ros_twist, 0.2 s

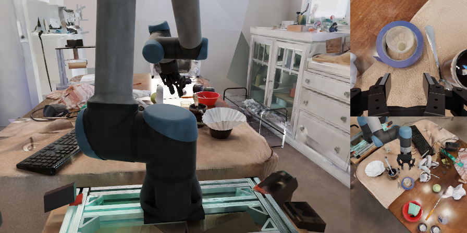R 583 -83 132, 23 -26 -94, -79 -61 -3, 42. Camera -559 56 440, 93 -11 -34, -12 -99 0

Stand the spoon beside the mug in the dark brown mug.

twist: {linear: {x: -0.150, y: 0.064, z: -0.037}, angular: {x: -0.66, y: -0.53, z: 0.28}}
gripper: {position: 0.060}
